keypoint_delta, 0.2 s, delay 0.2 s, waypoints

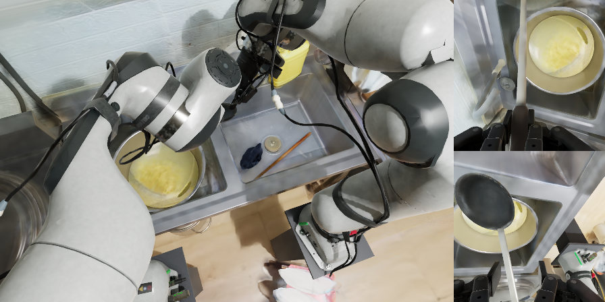R 2 706 483, -45 76 -46, 56 -16 -81, 50. L -175 619 368, -48 84 23, 23 38 -90, 23. Camera 1196, 0 92 40, 100 0 0

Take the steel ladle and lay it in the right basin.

R502499498499499501499500501 L566529532510488562532504522
